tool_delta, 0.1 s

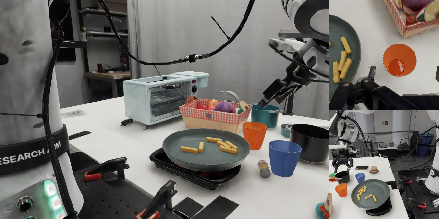R 319 172 671, -36 78 51, 82 1 57, 87. Camera 335, -1 26 97, 100 3 0

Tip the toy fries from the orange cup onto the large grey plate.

R498503501499500500501
